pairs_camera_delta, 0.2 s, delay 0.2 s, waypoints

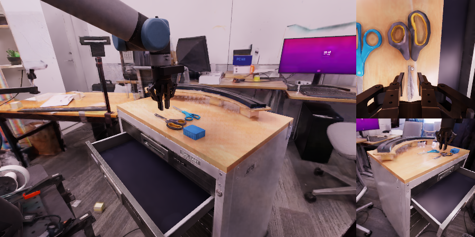R -58 -55 712, 3 92 39, -76 28 -59, 22. Camera 294, -3 -92 -39

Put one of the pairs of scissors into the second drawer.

position x=+1 y=+9 z=+4 rotation rx=+0.1 ry=+0.2 rz=+0.4 grip=+1
